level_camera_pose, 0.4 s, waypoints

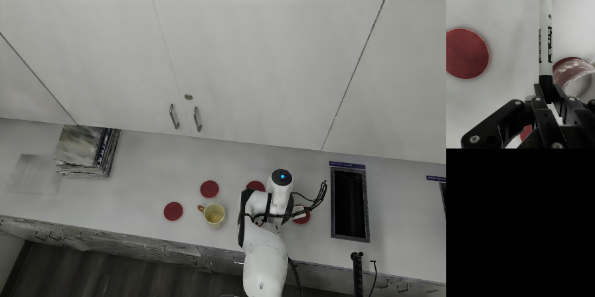R 124 1288 426, -1 100 0, -95 -1 -30, 18. Camera 1408, -6 87 50, 100 7 0
R531822357499600500405499470018

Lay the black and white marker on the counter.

R544833351510598481408501461000
